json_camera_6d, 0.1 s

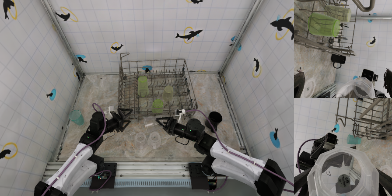R 65 124 803, -88 -29 39, 25 43 87, 70. L -95 100 849, 77 -33 54, 21 -68 -70, 95. Camera 971, -2 -57 -82
{"right": {"position": [0.065, 0.124, 0.803], "rotation": [0.415, -0.857, 0.305, 0.246, 0.428, 0.870], "gripper": 0.070}, "left": {"position": [-0.095, 0.100, 0.849], "rotation": [-0.600, -0.657, 0.456, 0.207, -0.679, -0.705], "gripper": 0.095}}

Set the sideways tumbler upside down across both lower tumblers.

{"right": {"position": [0.066, 0.150, 0.816], "rotation": [0.271, -0.929, 0.252, 0.409, 0.348, 0.844], "gripper": 0.065}, "left": {"position": [-0.122, 0.127, 0.863], "rotation": [-0.573, -0.672, 0.470, 0.363, -0.721, -0.590], "gripper": 0.096}}
